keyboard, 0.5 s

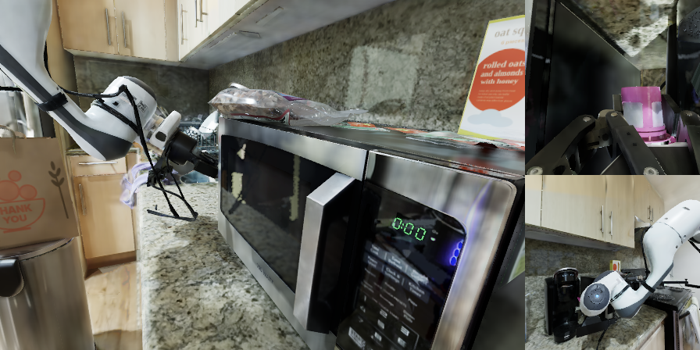R -74 189 645, 87 48 6, -8 3 100, 40. Camera 321, 2 27 96, 100 -6 0

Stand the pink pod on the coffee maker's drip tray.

> d12 r1 i1 e1 l4 x39
